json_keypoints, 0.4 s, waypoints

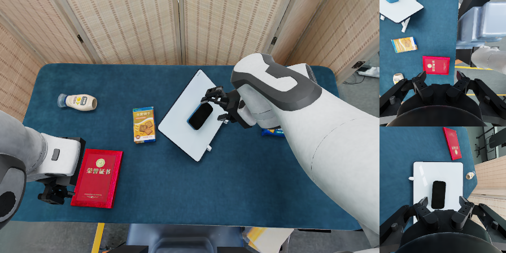R 566 -110 182, 10 65 -75, 38 67 63, 85. L 319 253 304, -4 0 -100, -100 1 4, 85. Camera 234 -48 863, 37 2 -93, 1 -100 -1
{"right": {"points": [553.8, -188.4, 271.9, 545.9, -145.5, 148.5, 585.8, -74.9, 215.1]}, "left": {"points": [323.8, 252.1, 423.5, 266.6, 253.1, 305.7, 371.4, 252.2, 301.5]}}

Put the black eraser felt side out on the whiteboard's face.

{"right": {"points": [547.5, -188.9, 277.5, 537.0, -147.4, 153.7, 577.8, -75.8, 218.7]}}
